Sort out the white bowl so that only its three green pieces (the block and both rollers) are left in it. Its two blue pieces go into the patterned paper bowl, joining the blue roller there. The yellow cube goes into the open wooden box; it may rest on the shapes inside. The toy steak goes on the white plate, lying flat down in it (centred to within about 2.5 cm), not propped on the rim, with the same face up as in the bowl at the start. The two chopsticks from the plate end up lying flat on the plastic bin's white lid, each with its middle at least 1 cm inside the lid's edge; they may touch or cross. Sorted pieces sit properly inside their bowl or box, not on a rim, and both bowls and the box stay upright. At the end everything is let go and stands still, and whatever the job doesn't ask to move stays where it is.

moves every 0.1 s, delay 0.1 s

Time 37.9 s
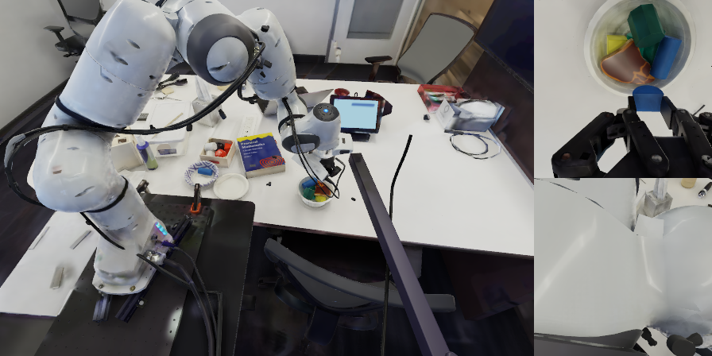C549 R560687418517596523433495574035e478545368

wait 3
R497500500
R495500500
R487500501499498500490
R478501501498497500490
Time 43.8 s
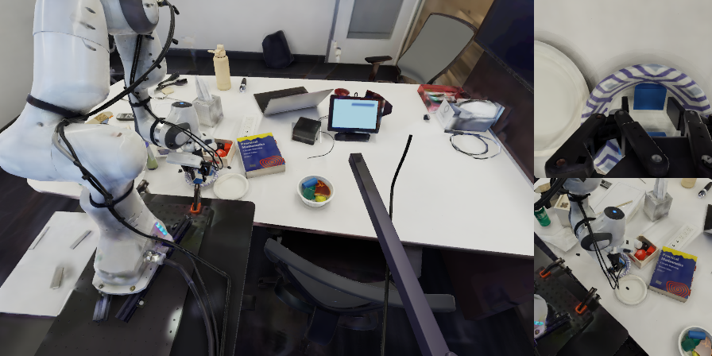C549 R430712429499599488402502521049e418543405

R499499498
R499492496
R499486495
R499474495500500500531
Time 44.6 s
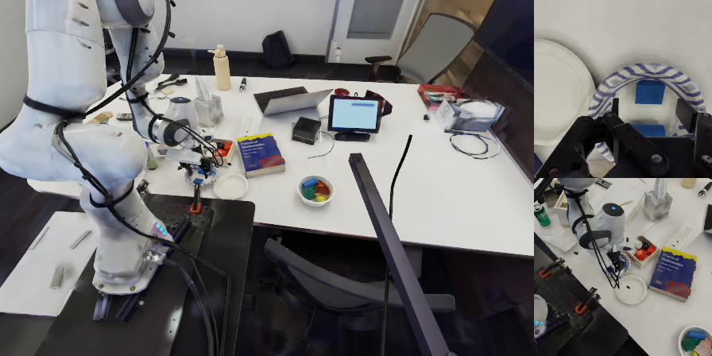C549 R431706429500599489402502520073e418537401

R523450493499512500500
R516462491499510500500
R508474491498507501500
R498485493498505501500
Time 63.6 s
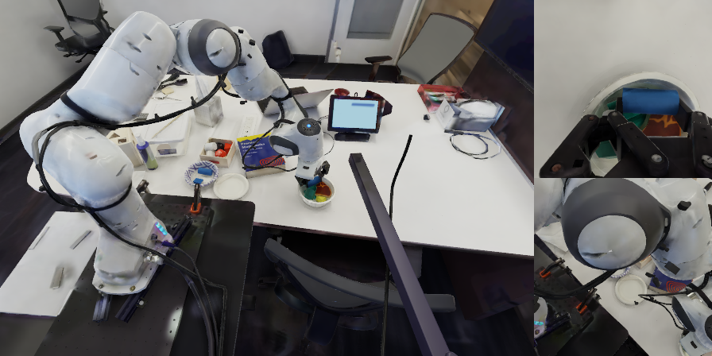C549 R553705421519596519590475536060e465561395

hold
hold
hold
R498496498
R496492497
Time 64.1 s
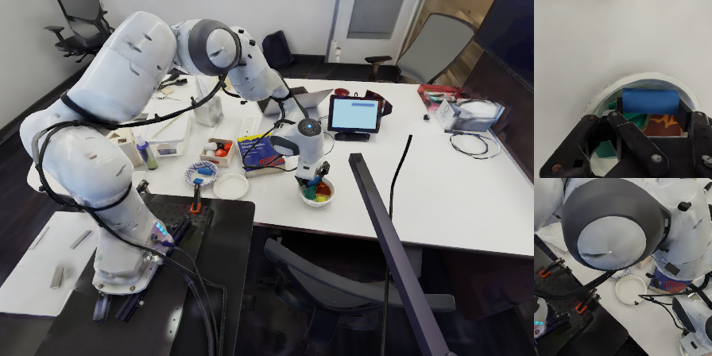C549 R553705421518596519590476536060e466561395

R496485496
R495478496
R496466497
R495456500
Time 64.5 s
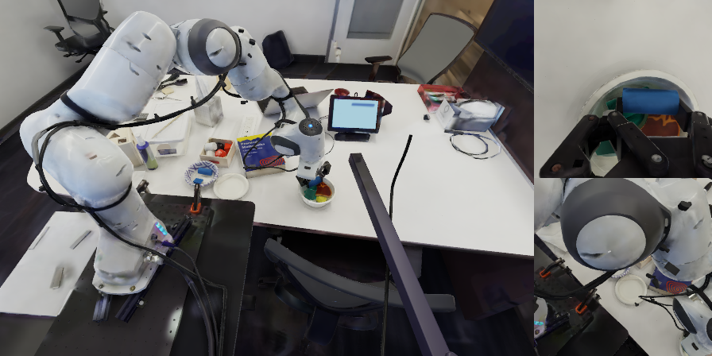C549 R554704420518596519590476537060e465560395

R492454503499497500490
R487456505499494500490
R484468503499495500490
R484479500
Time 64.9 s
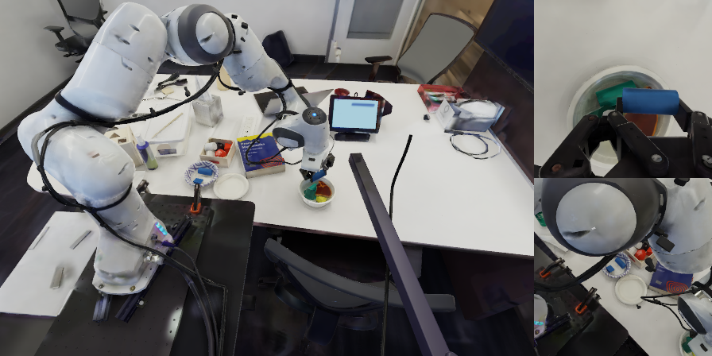C549 R556695422519596519588475541060e463554394

R485487498
R488490497
R490491497
R491490498
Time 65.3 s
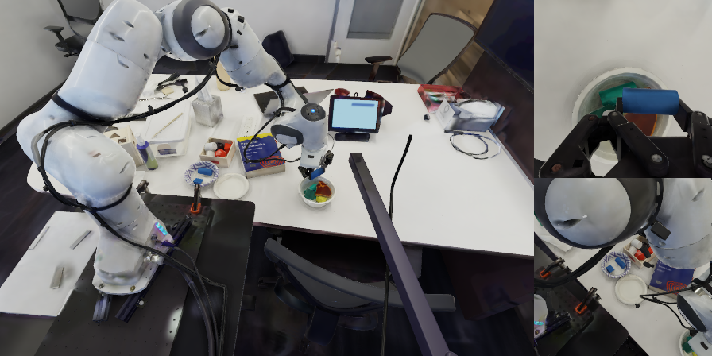C549 R554693422518597519587475542060e461552394

R492490500
R494491500
R496494500
R498498500
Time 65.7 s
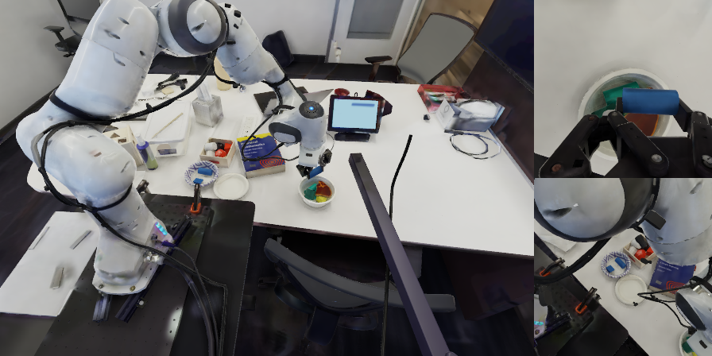C549 R552690421518597519587476543060e460550394

hold
R502503499
R502503500
R503503500
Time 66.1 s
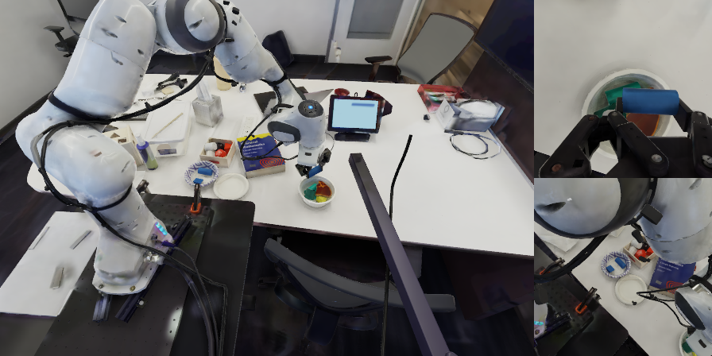C549 R551690421518597519587476543060e460548393

R503502500
R503502500
R503502500
R503502500
R503502500
R503501501
R502500501499499500490
R497494502498494499490
R491489503497490498490
R477487506496485497490
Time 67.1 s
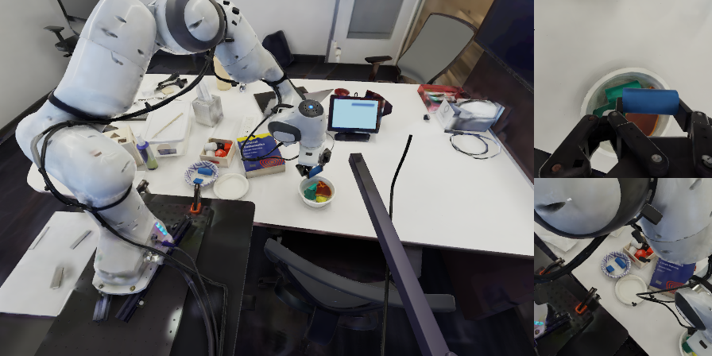C549 R551690421518597518586476546060e459548393

R464484507495480497490
R452485507493477496490
R445486506493475496490
R441489506493474496490
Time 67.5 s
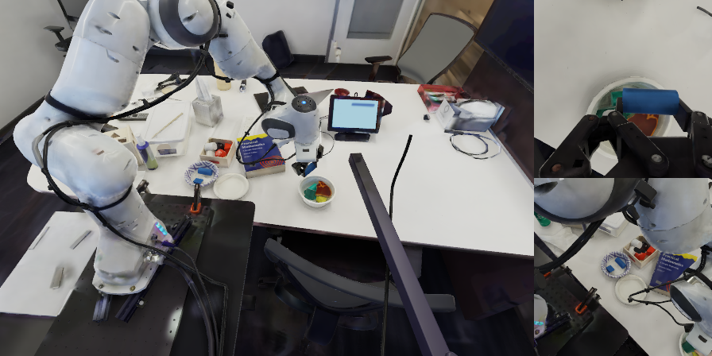C549 R544688423517597516574477563060e456545394

R441492505493474496490
R442493503493473496490
R443493502493473496490
R444493502493473496490
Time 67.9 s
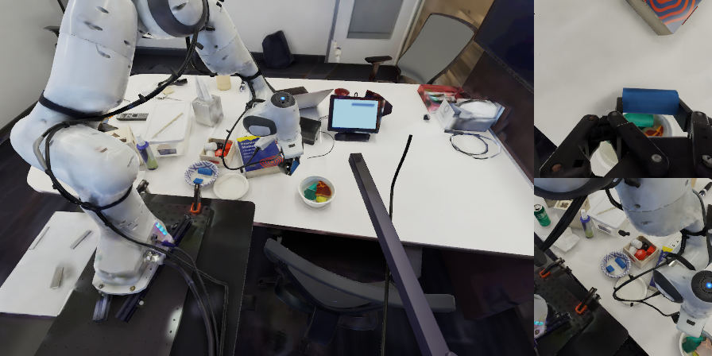C549 R529689426516598514553480582060e450541394

R445492503493473496490
R445492503493473496490
R446492503493473496490
R446493502493473497490
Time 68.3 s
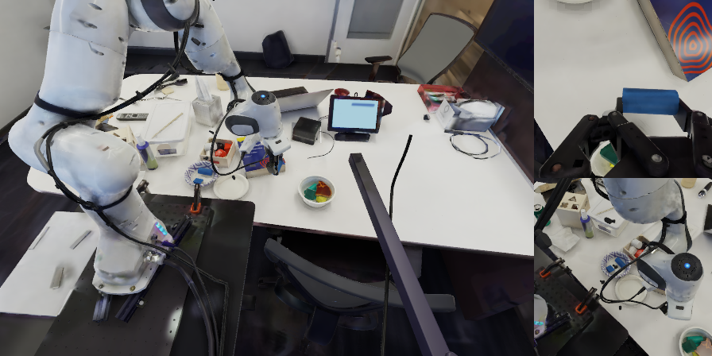C549 R514690428516598511528485595060e445538394

R447493502493473497490
R447493502493472497490
R448493502493472496490
R448493502493472497490
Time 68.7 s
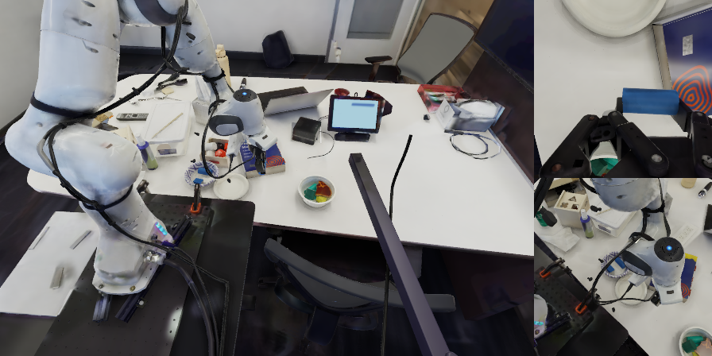C549 R499692430515599508500492600060e439535395

R448493502494473497490
R449493503494473497490
R450493503494473497490
R450493503494472497490
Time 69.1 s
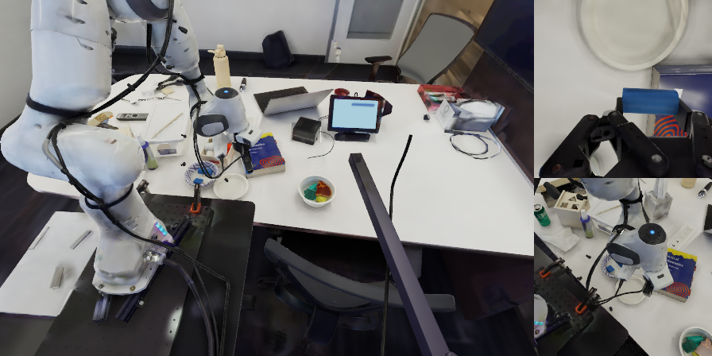C549 R483693431514599505472499596060e432534397

R451493502494472497490
R452493501494472498490
R453493501494472498490
R454493502494473498490
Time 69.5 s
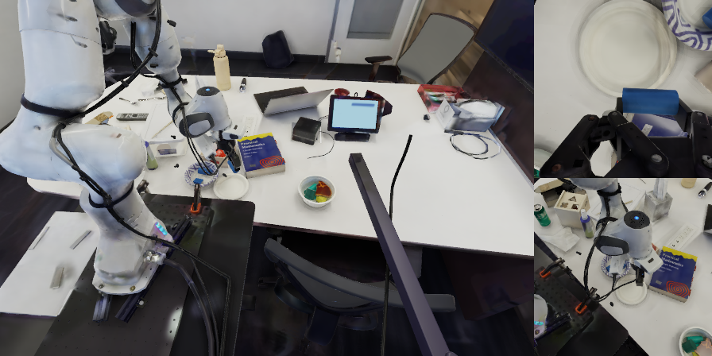C549 R468694433514599502446506584060e422534398

R453493502495473499490
R452495502494473500490
R452496502494473500490
R453497502494473501490
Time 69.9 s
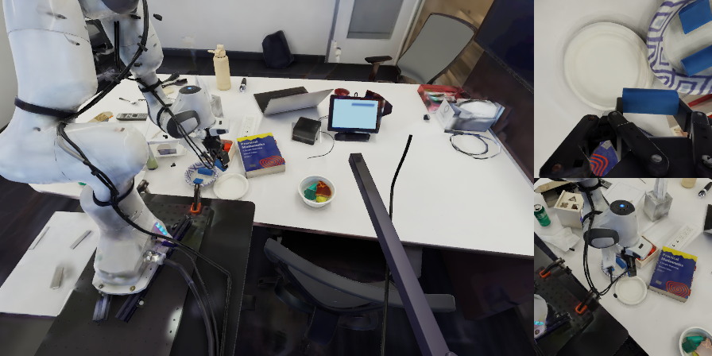C549 R454695435515599500425511565060e412533398

R453500502493473501490
R455505501493473501490
R457510501493472501490
R470517500494477500490
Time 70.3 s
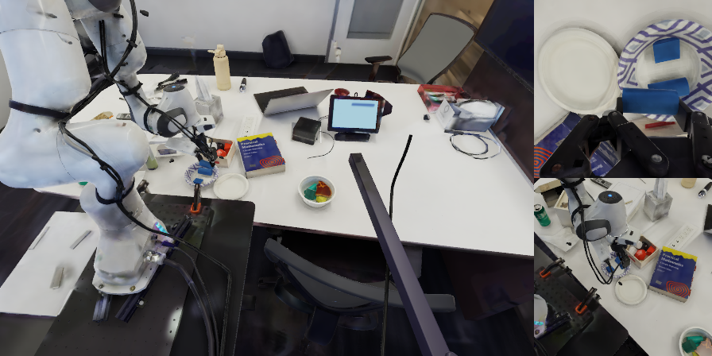C549 R439696437514599498410514541060e404534398

R481524499495482500490
R492531500497489500490
R499535502499494500490
R502534504
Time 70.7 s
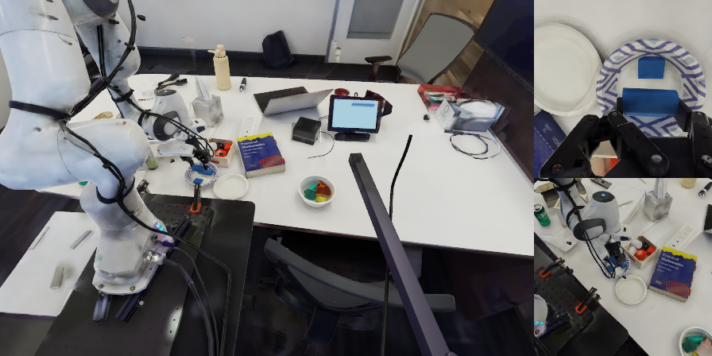C549 R432702435514599495404515524060e401537400

R503531505
R502524506
R501519507
R500511507502499500514
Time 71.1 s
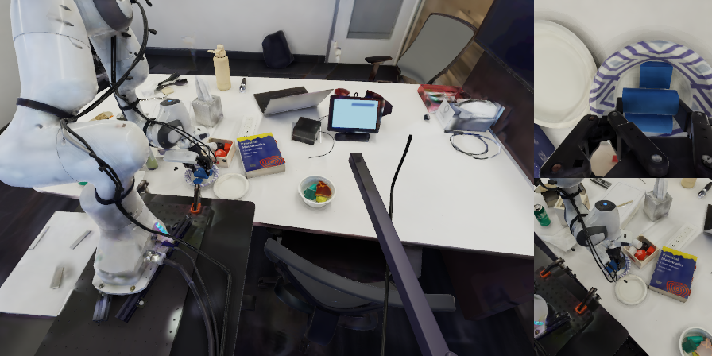C549 R433710435514599494404515522060e403544405

R499506507502499500512
R500503506502499500512
R499501505502500499506
R499501504
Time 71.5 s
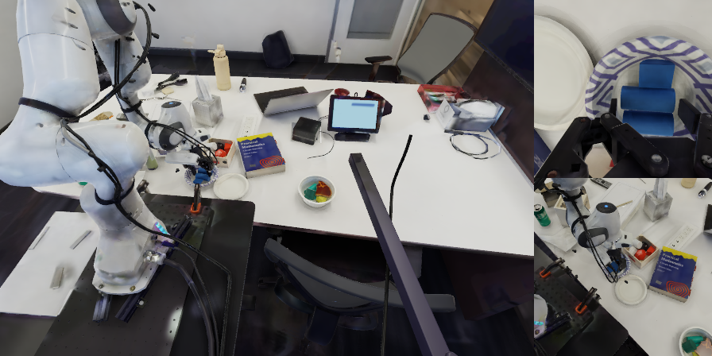C549 R433712435514599494404515522072e403547406

R499501504
R499501503
R499501502
hold
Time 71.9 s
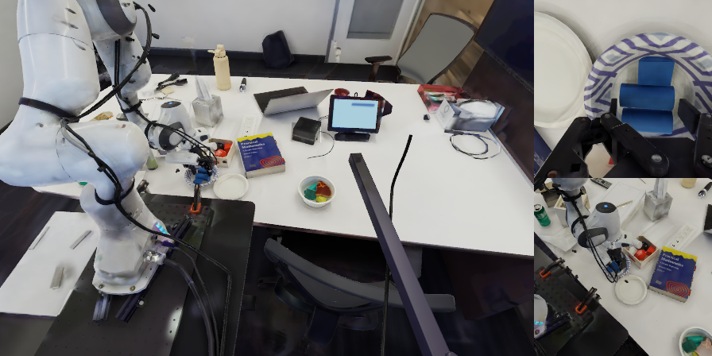C549 R432713436514599495404515522072e403547406

hold
hold
R500493499
R499486497
R499475497500501500512
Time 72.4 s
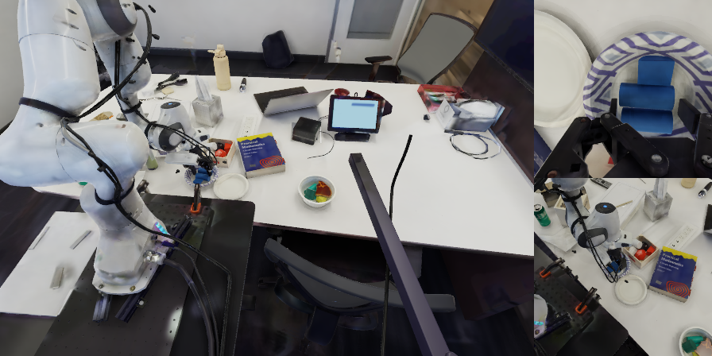C549 R432713437515599495404515521072e403547406

R499463496500501500512
R502450496500504501510
R504440494500507502500
R518433488500513503500
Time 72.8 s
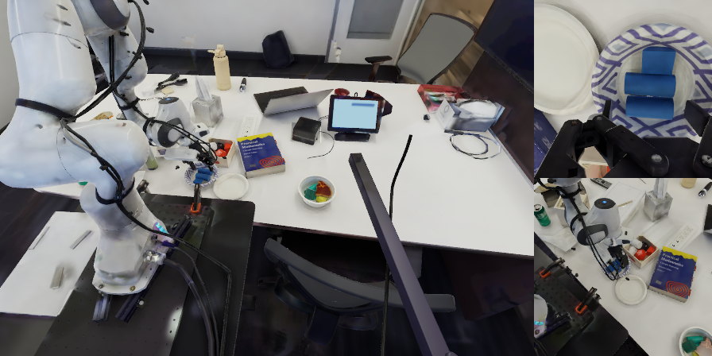C549 R434706439516599498404517522084e402542403

R530429482500516504500
R535437477499517504500
R533446476499515505500
R517464479499510505500
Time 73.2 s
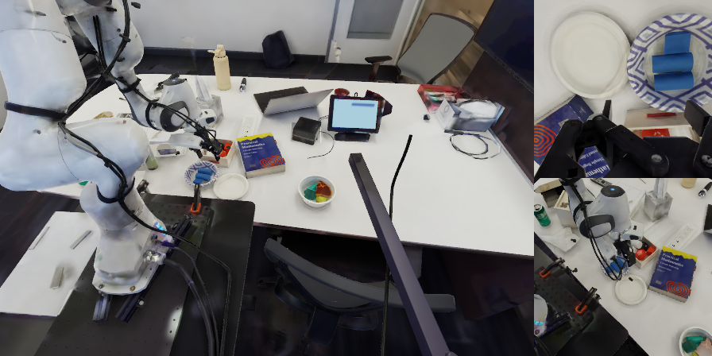C549 R446690438517599498408516536084e403530394

R502479483498506504500
R492490486498503504500
R489495488498502503500
R490496489498501503500
